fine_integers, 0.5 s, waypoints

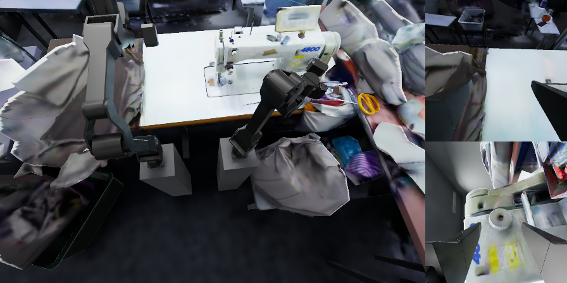R 275 -500 136, 78 -62 -10, 0 16 -99, 58. L 355 171 285, 76 0 -65, 0 -100 0, 85. Camera -237 -32 774, 36 -4 -93, -11 -99 0
27522,-50021,13564,-7385,17988,-15311,5847,35487,17115,28506,28541,-39,13090,8531

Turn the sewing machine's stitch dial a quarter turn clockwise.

30197,-52233,13152,-7341,18054,-15233,2958,35490,17116,28510,28537,-30,13092,8531
